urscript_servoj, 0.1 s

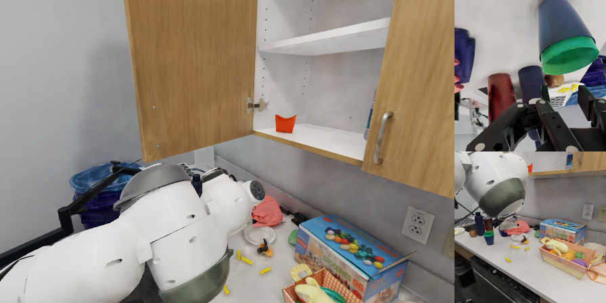R joints -31 58 67 -112 0 148 -73, 513 439 148, -20 75 -63, -98 -11 18, 37. Camera 248 -382 700, 36 88 -30, 93 -37 0
servoj([-0.5418, 1.0055, 1.1707, -1.9594, -0.0076, 2.5893, -1.2693])
rq_move(150)

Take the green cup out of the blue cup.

servoj([-0.5158, 1.0151, 1.1565, -1.9352, -0.0110, 2.5906, -1.2697])
